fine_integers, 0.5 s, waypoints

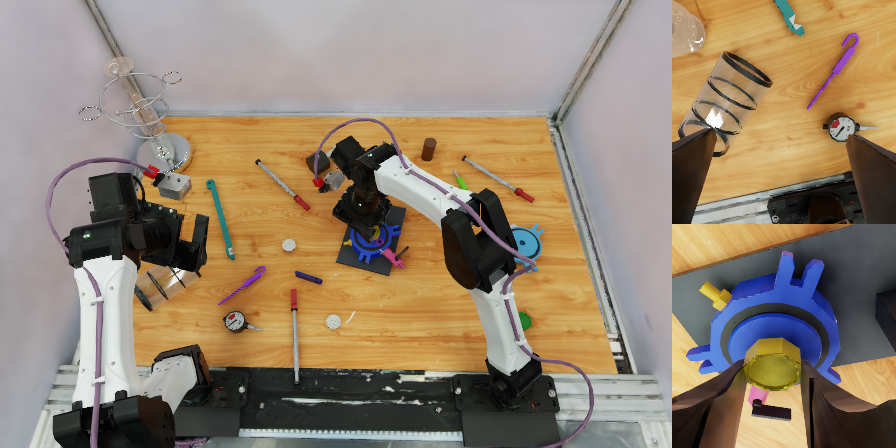R 345 -47 59, 8 13 -99, 86 -52 0, 39. L 218 325 204, 55 -15 -82, -26 -97 1, 93. Camera -163 7 962, 50 3 -86, 2 -100 -2
34503,-4665,5881,-26671,-15028,-2011,3858,21779,32507,20448,28977,-3764,9063,9320

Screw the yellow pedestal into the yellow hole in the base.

34810,-4561,5758,-27015,-14627,-1991,0,21774,32499,20441,28998,-3750,9044,9320
